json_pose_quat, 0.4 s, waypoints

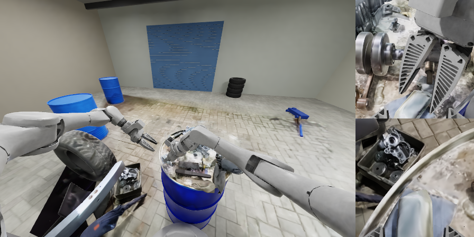R 547 100 30, 34 41 -85, 76 -64 0, 55. L 558 187 143, -6 -69 -72, -100 9 0, 54. Base. Camera 52 23 669, 86 0 -51, 0 -100 0
{"right": {"position": [0.547, 0.100, 0.030], "rotation": [0.117, -0.872, -0.405, -0.250], "gripper": 0.055}, "left": {"position": [0.558, 0.187, 0.143], "rotation": [0.277, 0.627, -0.683, 0.252], "gripper": 0.054}, "base": [0.000, 0.000, 0.000]}

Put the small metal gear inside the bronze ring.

{"right": {"position": [0.547, 0.096, 0.047], "rotation": [0.118, -0.872, -0.405, -0.248], "gripper": 0.056}, "left": {"position": [0.558, 0.188, 0.143], "rotation": [0.277, 0.627, -0.682, 0.253], "gripper": 0.056}, "base": [-0.001, 0.000, -0.001]}
